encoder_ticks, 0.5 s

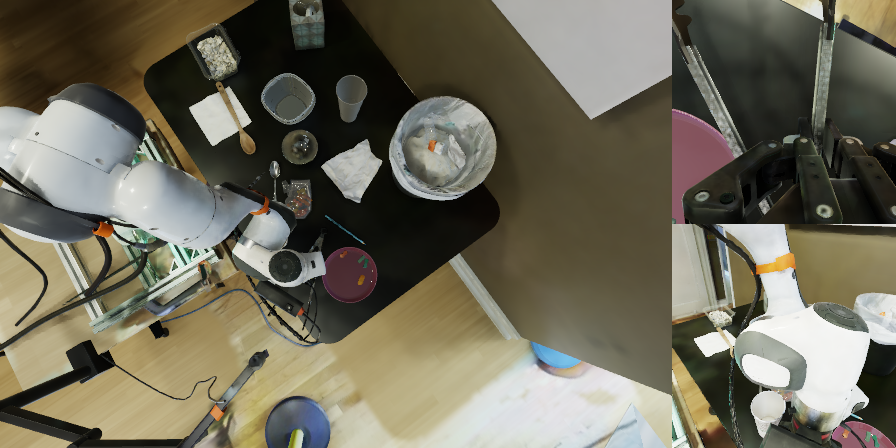R joints -37 27 -15 -136 9 163 -87, 275 -409 72, -6 -4 -100, -45 89 -1, 14. Camera 383 -440 1104, 8 10 -99, 86 -52 2
1623,2360,1875,495,2151,3900,1063,14

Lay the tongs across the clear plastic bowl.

1628,2355,1872,499,2146,3891,1076,0
